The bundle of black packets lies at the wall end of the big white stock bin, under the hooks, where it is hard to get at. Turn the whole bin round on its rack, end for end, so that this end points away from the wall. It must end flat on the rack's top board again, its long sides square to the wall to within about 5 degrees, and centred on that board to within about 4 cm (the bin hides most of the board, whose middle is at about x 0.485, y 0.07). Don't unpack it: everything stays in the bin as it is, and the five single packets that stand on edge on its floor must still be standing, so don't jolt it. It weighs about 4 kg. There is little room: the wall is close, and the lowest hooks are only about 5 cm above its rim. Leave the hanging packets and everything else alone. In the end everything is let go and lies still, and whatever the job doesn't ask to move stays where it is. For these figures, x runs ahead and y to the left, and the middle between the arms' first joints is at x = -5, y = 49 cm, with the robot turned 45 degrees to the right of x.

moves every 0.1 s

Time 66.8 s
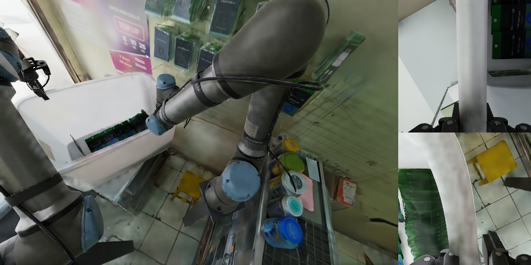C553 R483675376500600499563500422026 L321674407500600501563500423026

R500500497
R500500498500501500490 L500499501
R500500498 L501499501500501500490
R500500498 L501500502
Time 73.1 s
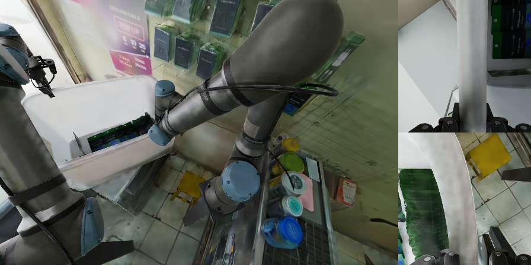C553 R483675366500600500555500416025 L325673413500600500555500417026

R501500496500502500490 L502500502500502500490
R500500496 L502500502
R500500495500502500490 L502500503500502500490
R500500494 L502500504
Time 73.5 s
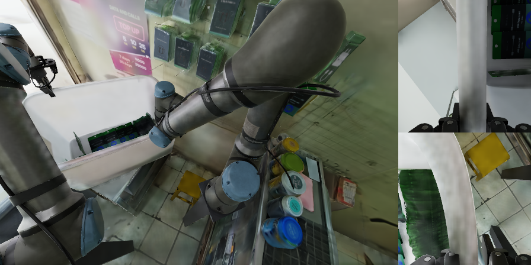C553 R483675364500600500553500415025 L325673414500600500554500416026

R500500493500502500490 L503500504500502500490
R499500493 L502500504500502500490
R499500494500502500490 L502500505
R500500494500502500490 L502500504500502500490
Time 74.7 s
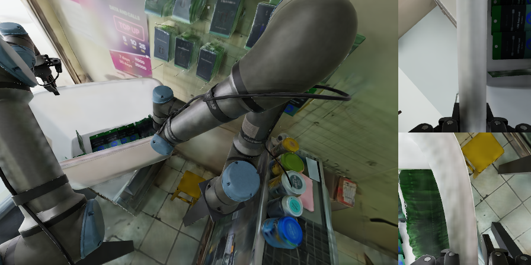C553 R482675357499600500547500412025 L329673418500600500547500412026

R500500494 L503500504500502500490
R500500494500502500490 L503499504500502500490
R499500493 L503500504500503500490
R499500493500503500490 L502500503
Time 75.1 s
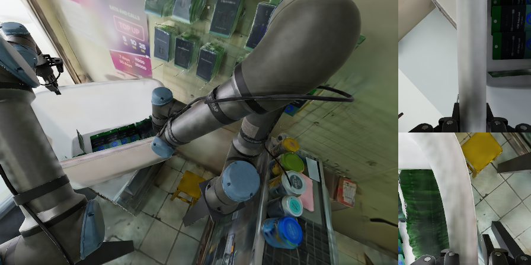C553 R482675355499600500545500411025 L330674420500600500545500411026

R499500494 L502500503500502500490
R499499494500502500490 L503499504
R499500494500502499490 L503500504500502501490
R500500494 L503500504
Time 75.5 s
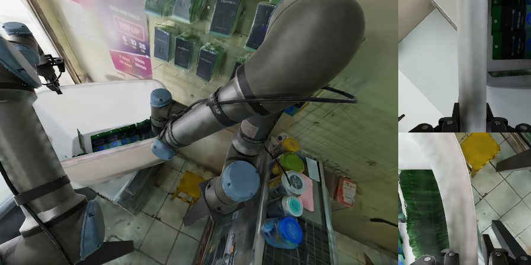C553 R481675353500600500542500409025 L331673421500600500543500410026

R500500496 L502500503500502500490
R500500497 L502500502
R499500496500501500490 L501500502500502500490
R499500496 L501500502
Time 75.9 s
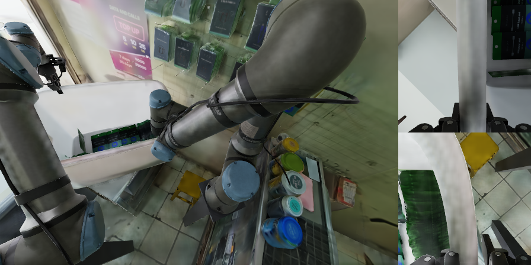C553 R481675351500600500541500409025 L332673422500600500542500409026

R500500497 L501500502
R500500498500501500490 L501500501
R500500497 L501500501
R499499497 L501500502500501500490
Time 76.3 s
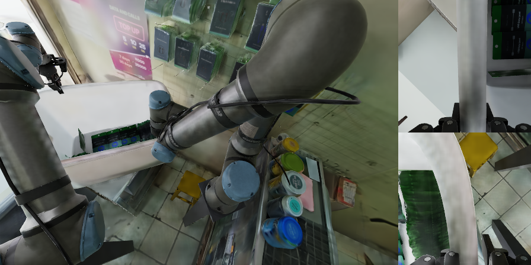C553 R481675350500600500540500408025 L332674422500600500541500409026

R500499497500501500490 L501500502
R500500498
R500500498 L501500501
R500500498 L501500501500501500490
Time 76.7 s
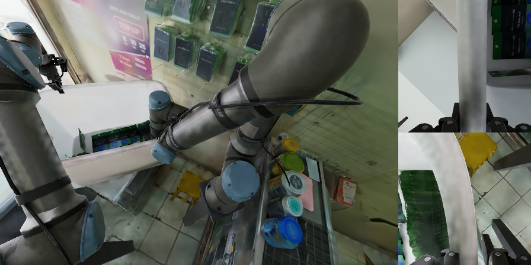C553 R481675350500600500539500408025 L333674423500600500540500408026

R500500497500501500490 L501500502
R500500497 L501499502
R500500497 L501499502500501500490
R500500497 L501499501
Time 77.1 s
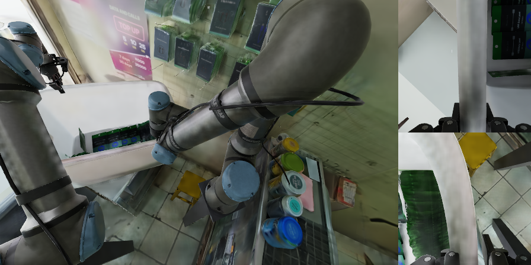C553 R481675349500600500539500408025 L333673423500600500539500408026

R500500497500501500490 L501500501
R499500497 L501500502
hold
hold
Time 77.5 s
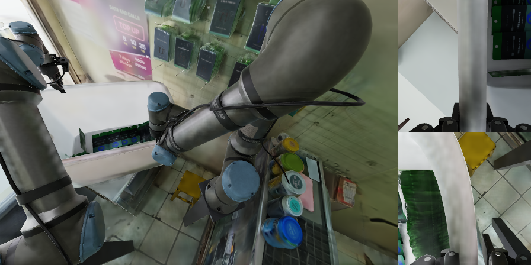C553 R480675348500600500538500407025 L334673424500600500539500408026

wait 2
R500500499 L500500500500501500490
R500500498500501500490 L501500501
R500500496 L502500502500502500490
R499500495500502500490 L502500503
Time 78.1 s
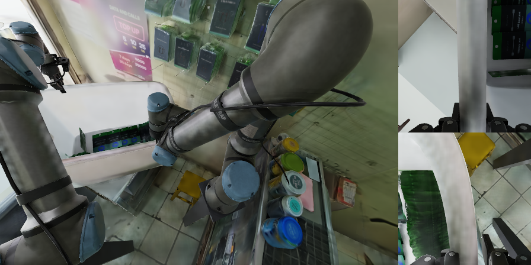C553 R480675347500600500537500407025 L334674424500600500537500407026

R499500495 L503500503500502500490
R499500494500502500490 L503499503
R499500494 L503499503500502500490
R498500494500502500490 L503500504500502500490
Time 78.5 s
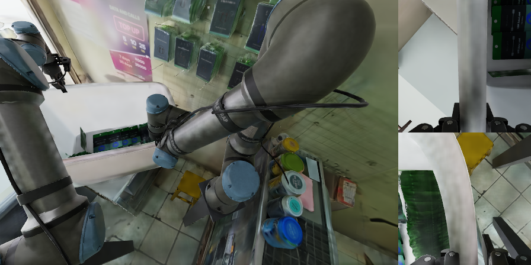C553 R480675345500600500535500406025 L335673425500600500536500407026

R498500494500502500490 L503500504500503500490
R499500493500503500490 L504500504
R499499493 L504500503500502500490
R499499494500502500490 L504500503500502500490
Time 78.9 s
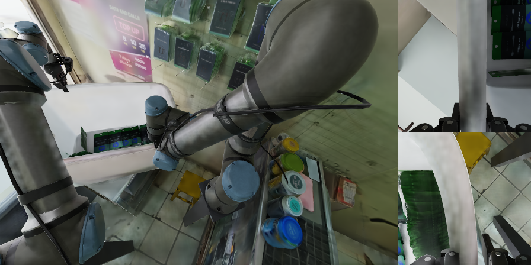C553 R479675343500600500532500405025 L337674427500600500533500406026

R498499494 L503500503
R498500494500502500490 L503499504500502500490
R498500494500502500490 L504500504500502500490
R498500494500503500490 L504500504
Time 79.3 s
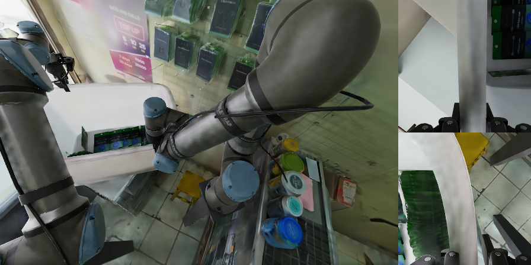C553 R478675340500600500530500405025 L338673428500600500531500405026

R498500494 L504500503500502500490
R498500494500502500490 L504500504500502500490
R498500493 L504500504500503500490
R498500493500502500490 L504500504
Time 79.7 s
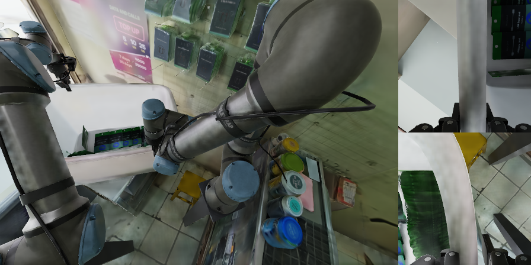C553 R478675338500600500528500404025 L340674429500600500528500404026

R498499493500502501490 L504500503500502500490
R498499494500503501490 L504499503501502500490
R498499494 L504500503
R498500494499502500490 L504500504500502500490
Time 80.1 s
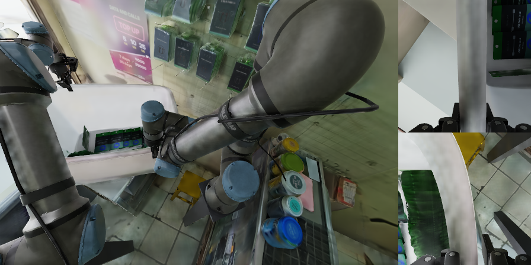C553 R477675336500600500525500403024 L341674430500600500526500403026

R498500494 L504498504500502500490
R498500494499502500490 L504498504
R498500495 L502500501500502500490
R498500496 L503499502
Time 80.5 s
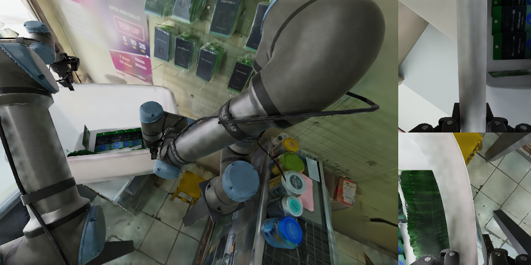C553 R476675334500600500523500403025 L342673431500600500524500403026

R498500495500501500490 L503500502
R498500495 L503500502500501500490
R499500497 L502500502
R499499498 L502500501
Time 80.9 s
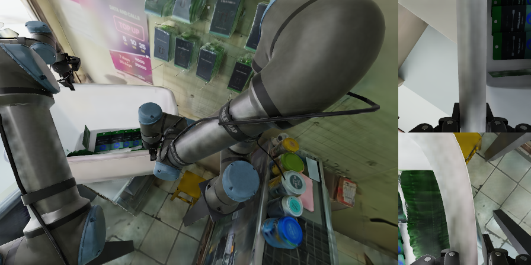C553 R476675333500600500522500403025 L343673432500600500523500403026

R499499498500501500490 L502500502500501500490
R499499497 L502500501
R499500497 L502500502
R499500498
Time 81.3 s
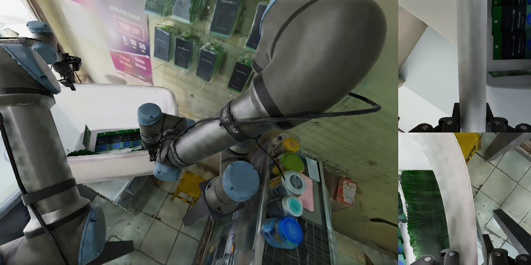C553 R475675332500600500521500402025 L344674432500600500522500402026

R499500497500501500490 L502499501500501500490
R499500497 L501499501
R499500497 L502499502500502500490
R499500498500501500490 L502499502
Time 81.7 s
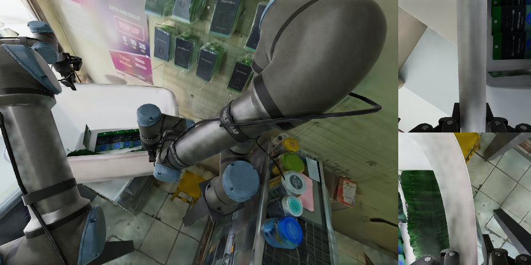C553 R475675331500600500520500402025 L344673433500600500521500402026

R499500497 L502500501
R499499497 L501500501
R499499497500501500490 L502500501
R499500497 L502500501500501500490
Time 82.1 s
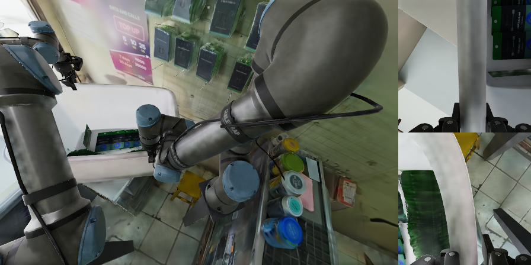C553 R475675330500600500519500402025 L345674433500600500520500402026

R499500498
hold
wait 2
R499500499 L500499501
L501499502
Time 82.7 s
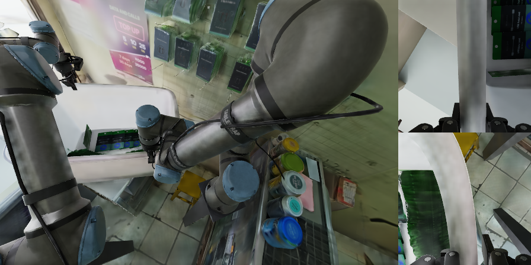C553 R475675330500600500519500402025 L345673433500600500519500402026

R498500497500501500490 L502499502501501500490
R498500495500502500490 L503500502500502500490
R497500494 L504500503
R497500494500502500490 L504497504500502500490
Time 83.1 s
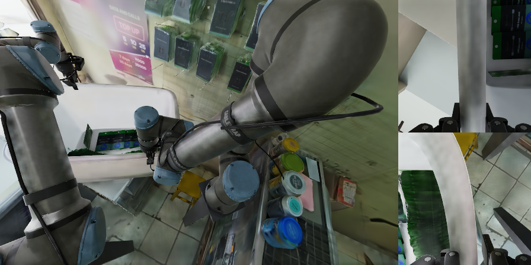C553 R474675329500600500517500401025 L347673434500600500517500401026

R498500494500502500490 L504500503
R497500493 L505500503500502500490
R498500494500502500490 L505500503500502500490
R497500494499502500490 L505499503500503500490
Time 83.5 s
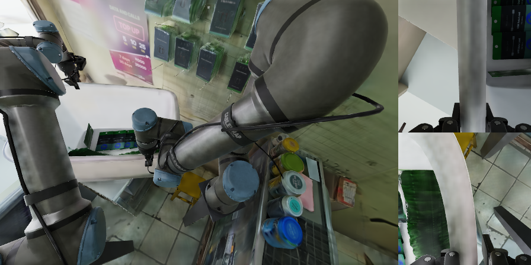C553 R473675326500600500515500401025 L348673435500600500515500401026

R497500494499503500490 L504500503
R497500493 L505500503500502500490
R496500493500502500490 L504500503500502500490
R496500493 L504499503
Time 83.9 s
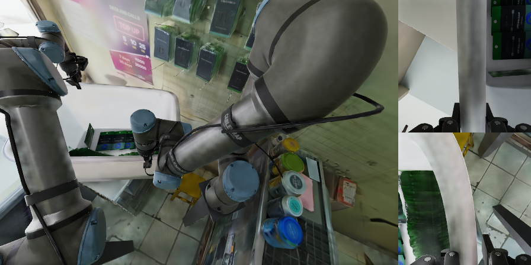C553 R472675324500600500512500401025 L350673436500600500512500401026

R496500494500502500490 L504499504500502500490
R496500494500502500490 L504499503500502500490
R496500494 L504500503
R496499493500502500490 L504499503501502501490
